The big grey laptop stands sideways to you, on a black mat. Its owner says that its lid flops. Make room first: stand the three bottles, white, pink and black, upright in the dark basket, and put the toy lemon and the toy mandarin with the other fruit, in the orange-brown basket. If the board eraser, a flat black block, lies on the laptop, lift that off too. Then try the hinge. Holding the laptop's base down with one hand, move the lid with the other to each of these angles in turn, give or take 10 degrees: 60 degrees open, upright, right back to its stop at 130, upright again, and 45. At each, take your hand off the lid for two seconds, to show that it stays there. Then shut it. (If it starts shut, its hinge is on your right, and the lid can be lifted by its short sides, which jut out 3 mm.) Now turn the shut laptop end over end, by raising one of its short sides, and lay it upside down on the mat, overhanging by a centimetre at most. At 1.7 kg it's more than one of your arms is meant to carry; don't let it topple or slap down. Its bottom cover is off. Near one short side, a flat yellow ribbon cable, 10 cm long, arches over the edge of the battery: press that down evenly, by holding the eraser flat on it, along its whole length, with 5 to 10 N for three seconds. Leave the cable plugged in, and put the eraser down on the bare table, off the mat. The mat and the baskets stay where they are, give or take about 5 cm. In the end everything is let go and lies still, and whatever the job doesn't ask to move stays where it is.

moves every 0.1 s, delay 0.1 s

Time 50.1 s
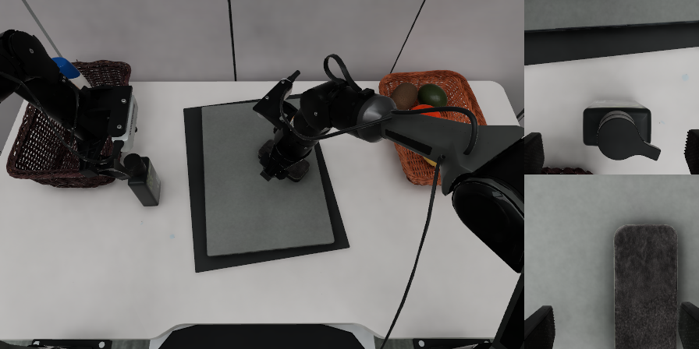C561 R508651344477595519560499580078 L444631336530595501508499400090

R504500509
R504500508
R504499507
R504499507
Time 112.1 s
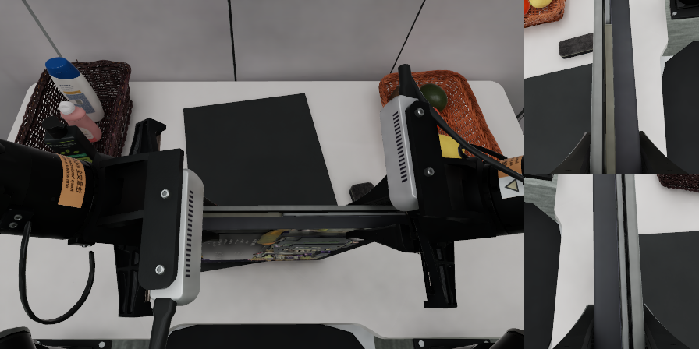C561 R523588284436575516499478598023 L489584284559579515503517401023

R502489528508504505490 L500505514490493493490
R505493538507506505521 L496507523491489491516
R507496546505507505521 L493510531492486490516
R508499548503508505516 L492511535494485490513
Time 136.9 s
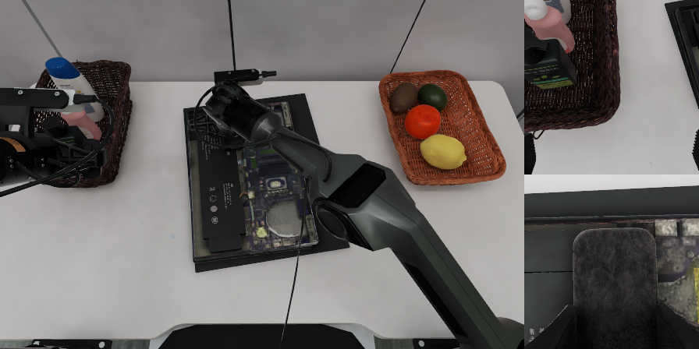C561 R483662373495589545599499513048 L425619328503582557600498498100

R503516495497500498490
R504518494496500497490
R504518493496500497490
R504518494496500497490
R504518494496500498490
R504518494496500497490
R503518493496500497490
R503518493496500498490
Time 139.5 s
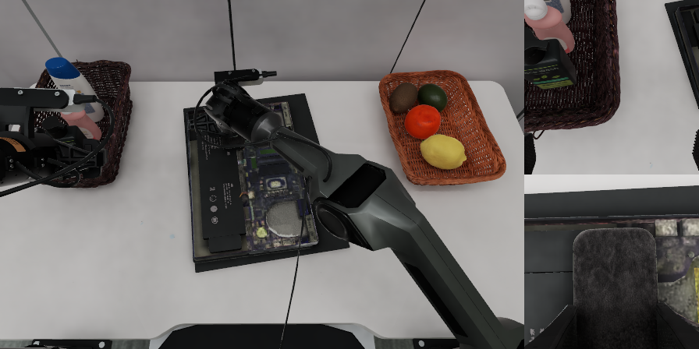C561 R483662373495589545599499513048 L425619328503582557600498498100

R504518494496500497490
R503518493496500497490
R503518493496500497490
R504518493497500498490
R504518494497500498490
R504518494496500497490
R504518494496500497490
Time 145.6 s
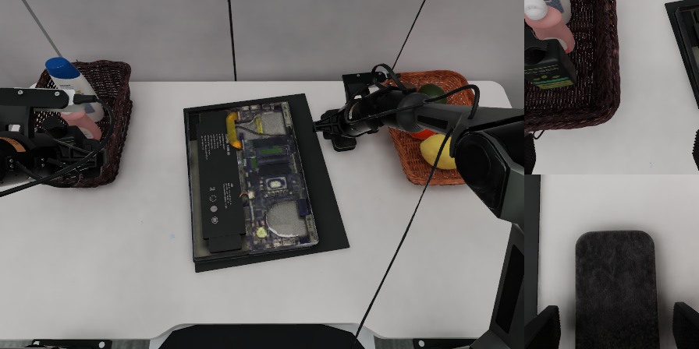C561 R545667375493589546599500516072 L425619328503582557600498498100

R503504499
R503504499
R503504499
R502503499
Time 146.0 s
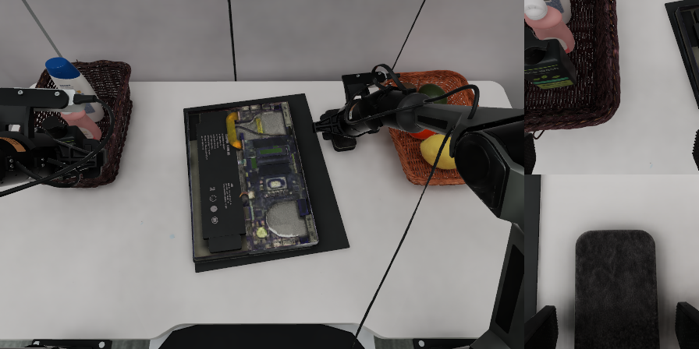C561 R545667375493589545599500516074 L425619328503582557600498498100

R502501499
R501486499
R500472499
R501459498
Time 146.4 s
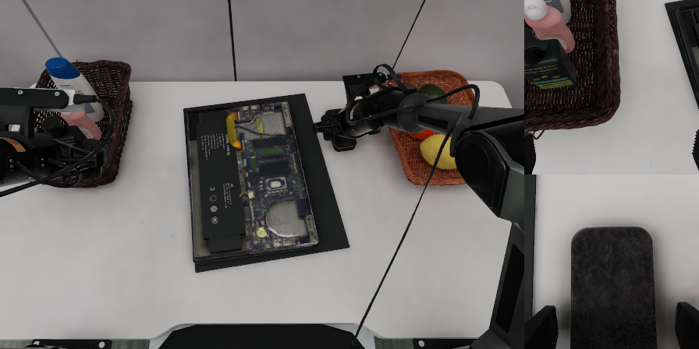C561 R546667375493589544599500516074 L425619328503582557600498498100

R500449501
R499446502
R499447501
R499448499501500500525
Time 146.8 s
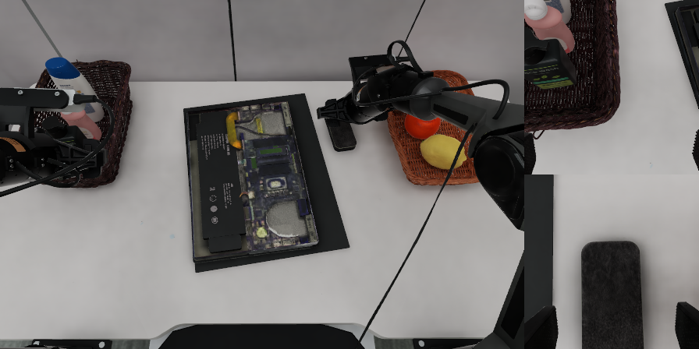C561 R546654375493589544599500516074 L425619328503582557600498498100

R499449499501500500525
R500463499501500500513
R499477499
R498488499
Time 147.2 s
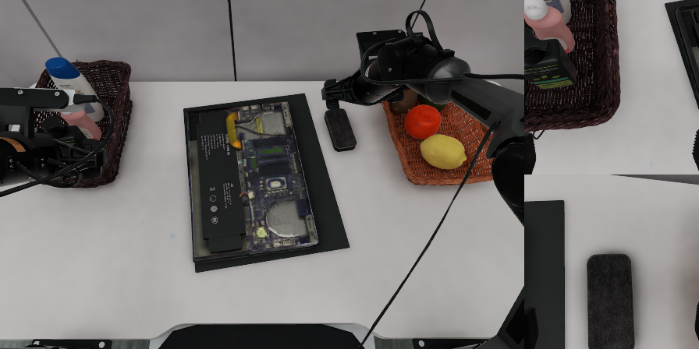C561 R547642375493589545599500515099 L425619328503582557600498498100

R498491499
R498491500
R498491500
R498492500
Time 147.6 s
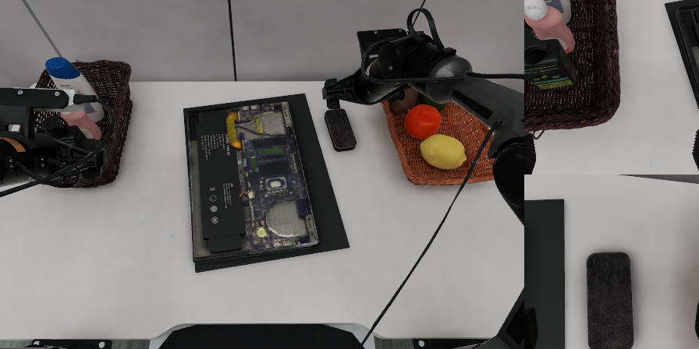C561 R547641375493590544599500515099 L425619328503582557600498498100

R498493500
R498496500
hold
hold
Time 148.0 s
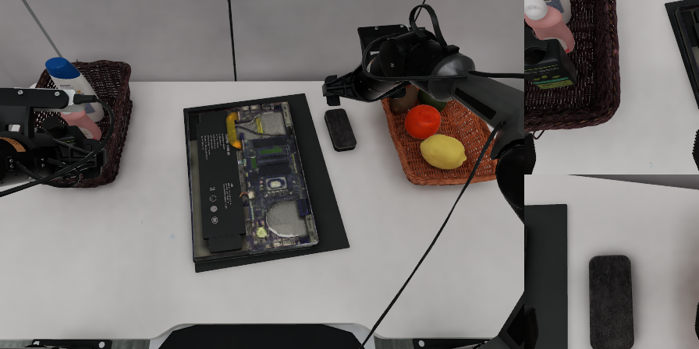C561 R546639375493589545599500515099 L425619328503582557600498498100

hold
hold
hold
hold
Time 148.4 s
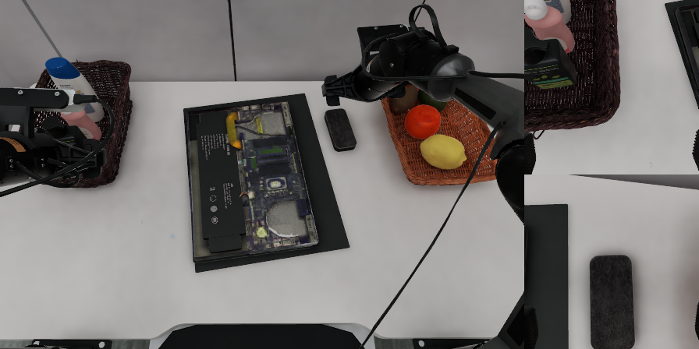C561 R546639375493589545599500515099 L425619328503582557600498498100

hold
hold
hold
hold
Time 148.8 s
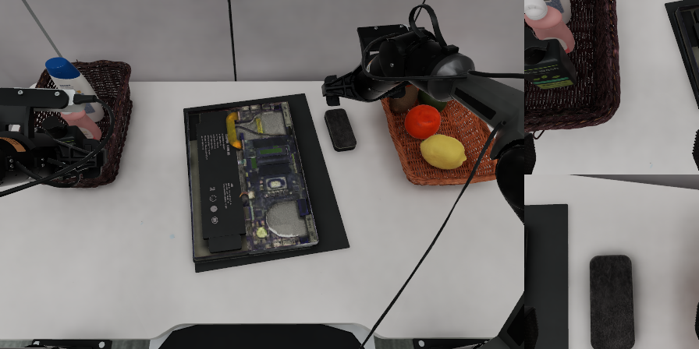C561 R546639375493589545599500515099 L425619328503582557600498498100

hold
hold
hold
hold
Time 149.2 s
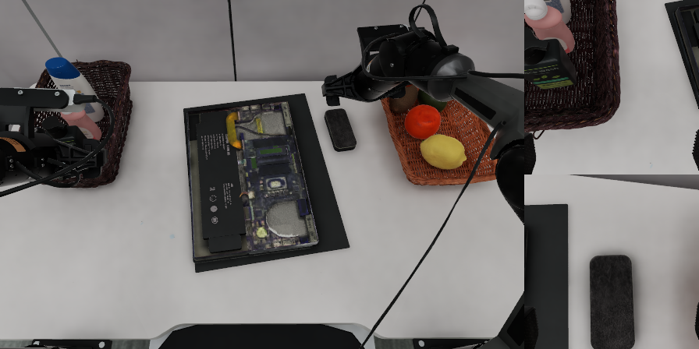C561 R546639375493589545599500515099 L425619328503582557600498498100

done
